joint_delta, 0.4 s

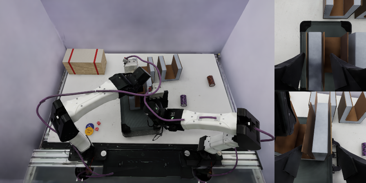R joints 70 76 48 -3 60 27, 238 -35 207, 96 13 -26, 14 -99 0, 80. L joints -53 90 84 -53 -40 -48, 291 69 228, 75 6 -65, 10 -99 2, 61. Camera -203 21 949, 54 2 -84, 0 -100 -2

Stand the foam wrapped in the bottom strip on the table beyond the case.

R495501496523492492478 L505482455538501505499
